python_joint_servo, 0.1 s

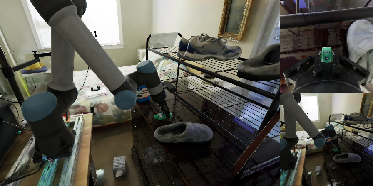R joints -195 -72 130 -170 -86 -11, 547 8 47, 38 -2 -92, -7 -100 0, 36. Camera 268 -540 473, 22 87 -45, 97 -26 -3
arm.servo_j([-3.412, -1.255, 2.266, -2.969, -1.494, -0.187])
arm.gripper.move(0.036)

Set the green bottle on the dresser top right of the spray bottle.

arm.servo_j([-3.407, -1.199, 2.260, -3.022, -1.495, -0.181])
arm.gripper.move(0.000)
